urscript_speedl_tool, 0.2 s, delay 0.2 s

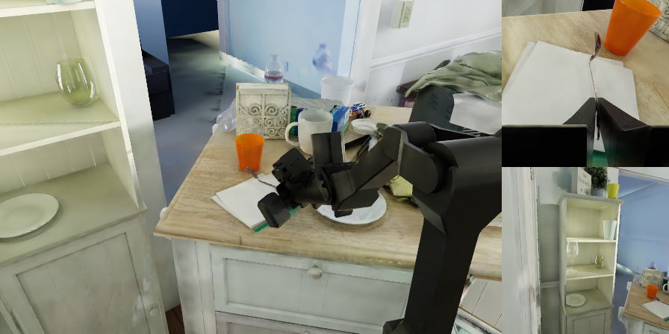R 65 465 661, -47 50 72, 72 -25 64, 1. Camera 524, 0 52 85, 100 0 0

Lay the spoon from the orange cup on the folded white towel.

speedl(in_tool([-0.028, -0.006, 0.015, 0.00, 0.00, 0.00]), a=5)
rq_move(255)
